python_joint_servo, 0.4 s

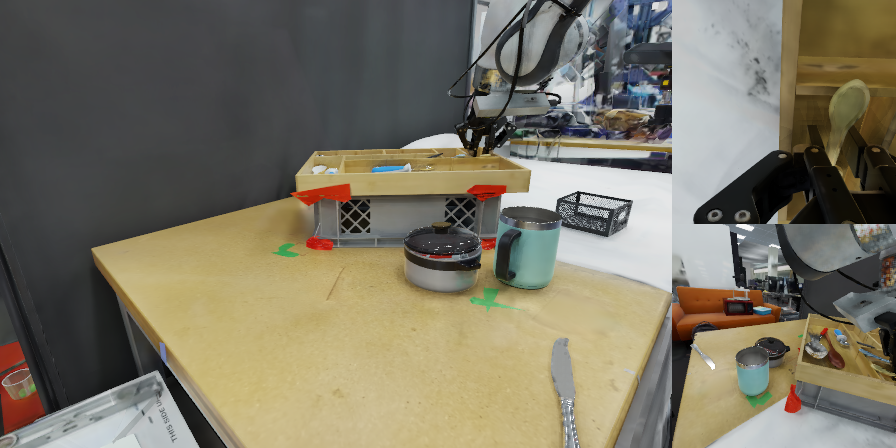R joints -23 32 -4 -109 -20 158 42, 624 -326 145, 20 -27 -94, 80 60 0, 23. Camera 323 564 304, 61 -72 -34, -77 -64 -4
arm.servo_j([-0.409, 0.562, -0.062, -1.904, -0.343, 2.761, 0.740])
arm.gripper.move(0.023)

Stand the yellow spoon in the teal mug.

arm.servo_j([-0.402, 0.560, -0.068, -1.904, -0.350, 2.759, 0.747])
